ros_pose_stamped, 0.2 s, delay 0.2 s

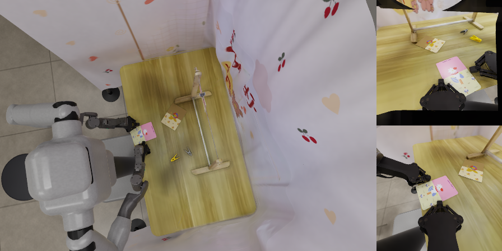R 186 109 13, 19 82 -54, 98 -22 0, 0. L 173 218 11, 83 -13 -54, -16 -99 -1, 0. Camera 419 -20 1446, 3 12 -99, 98 -19 0
right_pose: {position: {x: 0.1862, y: 0.1085, z: 0.0125}, orientation: {x: -0.687, y: -0.548, z: -0.373, w: 0.298}}
right_gripper: {position: 0.0000}
left_pose: {position: {x: 0.1731, y: 0.2180, z: 0.0111}, orientation: {x: 0.876, y: -0.070, z: 0.477, w: 0.034}}
left_gripper: {position: 0.0000}

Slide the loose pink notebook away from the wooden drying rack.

right_pose: {position: {x: 0.1766, y: 0.1087, z: 0.0110}, orientation: {x: -0.687, y: -0.549, z: -0.369, w: 0.300}}
left_pose: {position: {x: 0.1661, y: 0.2148, z: 0.0102}, orientation: {x: 0.876, y: -0.071, z: 0.475, w: 0.038}}
